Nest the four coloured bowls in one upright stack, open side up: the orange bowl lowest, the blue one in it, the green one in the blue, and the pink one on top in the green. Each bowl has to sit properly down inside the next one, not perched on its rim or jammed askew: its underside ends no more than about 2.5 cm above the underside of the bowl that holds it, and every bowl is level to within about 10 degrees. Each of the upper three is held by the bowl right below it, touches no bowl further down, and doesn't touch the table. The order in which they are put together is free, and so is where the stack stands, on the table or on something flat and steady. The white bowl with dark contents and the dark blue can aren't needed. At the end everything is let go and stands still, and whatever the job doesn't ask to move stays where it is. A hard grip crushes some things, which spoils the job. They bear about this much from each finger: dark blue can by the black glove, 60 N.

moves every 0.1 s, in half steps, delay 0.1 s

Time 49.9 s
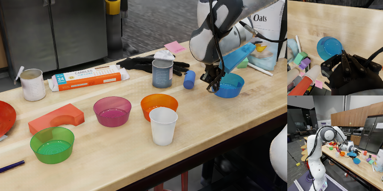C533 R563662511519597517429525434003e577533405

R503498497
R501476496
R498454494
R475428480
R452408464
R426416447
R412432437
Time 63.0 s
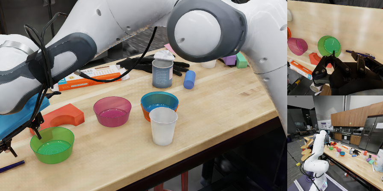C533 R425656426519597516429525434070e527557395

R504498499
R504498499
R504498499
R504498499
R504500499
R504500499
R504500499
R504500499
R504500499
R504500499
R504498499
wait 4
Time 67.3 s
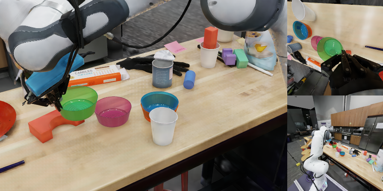C533 R445640449519596519428527436003e543543397

R569492529494496500497
R576490530492496500497
R577490527492494500497
R587490532492494502497
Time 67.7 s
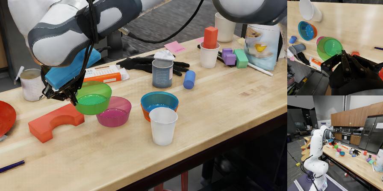C533 R455640456520596519428527436003e548540397

R571490522494496502497
R577490521494496502497
R582490517494496502497
R589490519492496502497
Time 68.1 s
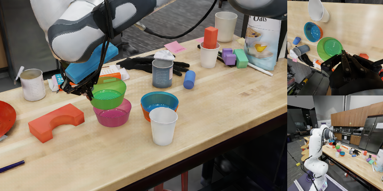C533 R465640462520596519428527436003e554537397

R575490513492496502497
R579488512492496502497
R583488511494494502497
R591490512494494502497
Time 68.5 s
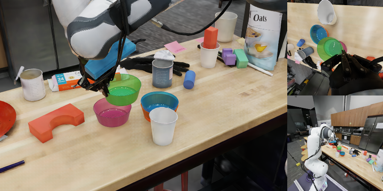C533 R476640467520596518428527436003e559534395

R575490507494494502497
R579490507494496502497
R575492507495496504497
R573494505495496504497
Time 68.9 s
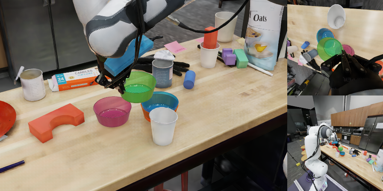C533 R487640471520596518428528436003e564531393

R568494505495496504497
R554492500495496504497
R543494498495494504497
R532498495495494504497
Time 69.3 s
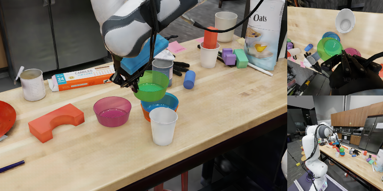C533 R496641473520596518428527436003e568530391

R527500494494494502497
R524500495494496502497
R522498498494496502497
R520498498495496504497
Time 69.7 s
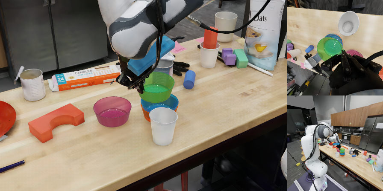C533 R499642473520596518428527436003e570529390

R520496498495496504497
R520496498497496503497
R515492495497496503497
R508490493497496503497
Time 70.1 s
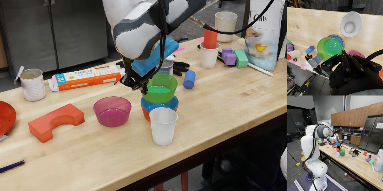C533 R501643474520596518428527436003e570529390

R507488494496494501497
R505488494496494501497
R505488494496496501497
R505488494496496501497
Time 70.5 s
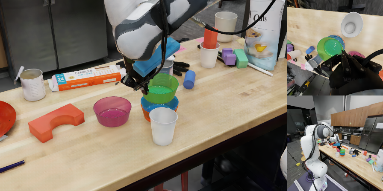C533 R502643474520596518428527436003e571529390

R504490493
R502492493
R502496493
R500500494
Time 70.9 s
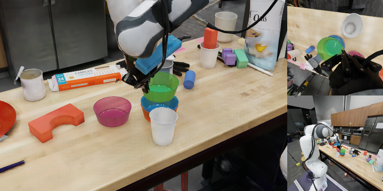C533 R502642474518597517429525434003e571529389

R501502496
hold
hold
hold
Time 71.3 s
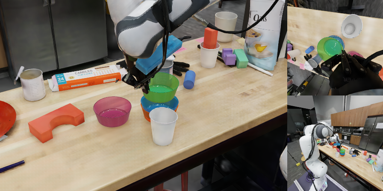C533 R502642473518597517429525434003e572528389

hold
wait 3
R500518500
R504534499
R506538498
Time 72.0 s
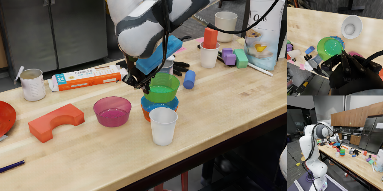C533 R503643473519597516429525434003e572529389

R502546501
R497546505
R494544508
R493540511
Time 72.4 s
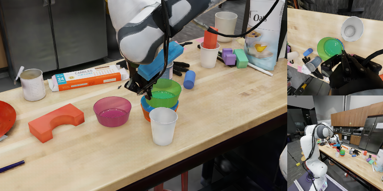C533 R504648472520597514429524433003e570529390

R493536511505500503497
R493532511505500503497
R495532512507500502497
R495530512507500502497
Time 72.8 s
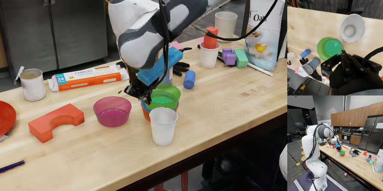C533 R504651472519597514429523433003e569530392

R497526511507502502497
R497520511507500502497
R497516511507500502497
R497512511507500502497
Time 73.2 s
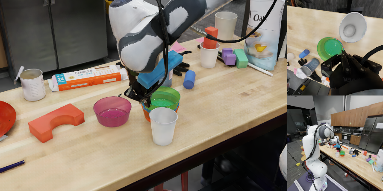C533 R504653472519597513429523433003e569530393

R497510511507500502497
R497510511507500502497
R499510511506500500497
R500508508
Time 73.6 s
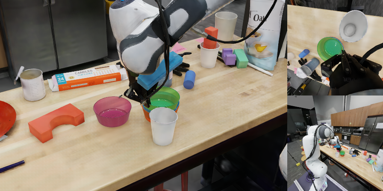C533 R503654472518597515429524434003e568530393

R500504506
hold
hold
hold
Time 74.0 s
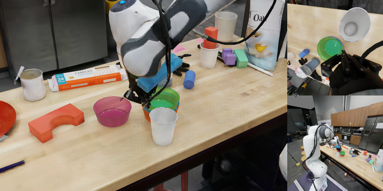C533 R503655473518597516429525434003e568530393

hold
hold
R498496499500500500540
R498496499500500500540
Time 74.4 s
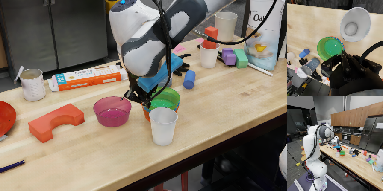C533 R503655473518597516429525434005e568530393

R498478499500500500540
R498460499500500500540
R473440493500498500540
R451426483498496499539
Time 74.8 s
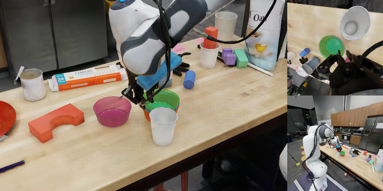C533 R502652474517597518429525435039e568530393

R427438474497494497531
R411458466495494497522
R408480465493494498513
R406500466491496498505
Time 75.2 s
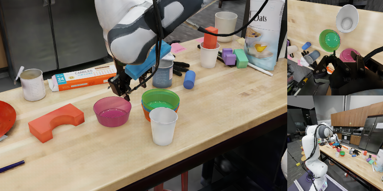C533 R491643472516596521432527432070e567530392

R403514470491498497500
R405522474491498497500
R406530478491498497500
R415536480491498497500
